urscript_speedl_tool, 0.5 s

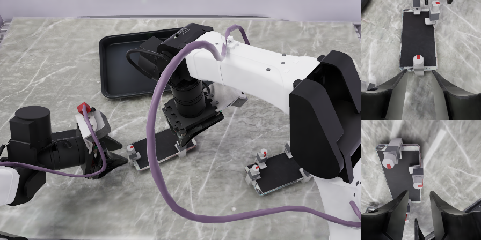R 3 622 389, 14 99 7, 45 0 -89, 35. L -130 641 357, 85 34 41, 43 0 -90, 36. Camera 711, 0 82 57, 100 0 0

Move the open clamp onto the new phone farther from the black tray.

speedl(in_tool([-0.001, 0.000, 0.001, -0.01, 0.00, 0.00]), a=5) # right
rq_move(155) # right
speedl(in_tool([0.000, -0.001, 0.000, 0.00, 0.00, 0.00]), a=5) # left
rq_move(148) # left
